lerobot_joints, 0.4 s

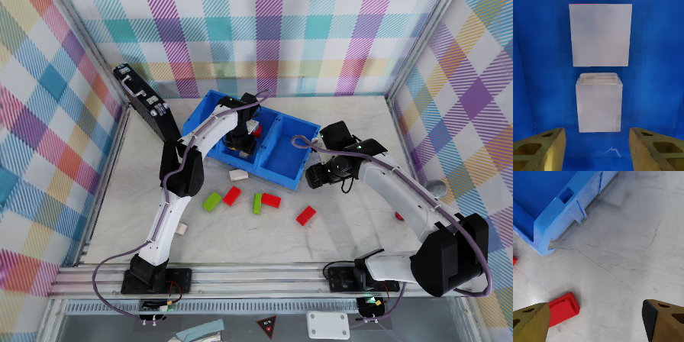R joints 22 78 62 -55 1 2, 277 -198 141, 31 10 -95, 34 -94 0, 64. L joints -29 144 133 -73 0 -5, 446 57 42, 8 -4 -100, -41 -91 0, 44. Camera -109 -2 852, 50 1 -87, -1 -100 -1
{"right_j1.pos": 21.6, "right_j2.pos": 78.0, "right_j3.pos": 62.3, "right_j4.pos": -54.9, "right_j5.pos": 0.9, "right_j6.pos": 1.9, "right_grip.pos": 67, "left_j1.pos": -29.4, "left_j2.pos": 144.3, "left_j3.pos": 132.8, "left_j4.pos": -72.7, "left_j5.pos": -0.3, "left_j6.pos": -4.9, "left_grip.pos": 46}

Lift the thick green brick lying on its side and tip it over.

{"right_j1.pos": 21.6, "right_j2.pos": 78.0, "right_j3.pos": 62.3, "right_j4.pos": -54.9, "right_j5.pos": 0.9, "right_j6.pos": 1.9, "right_grip.pos": 67, "left_j1.pos": -29.8, "left_j2.pos": 126.3, "left_j3.pos": 121.6, "left_j4.pos": -78.3, "left_j5.pos": 1.0, "left_j6.pos": 9.3, "left_grip.pos": 54}
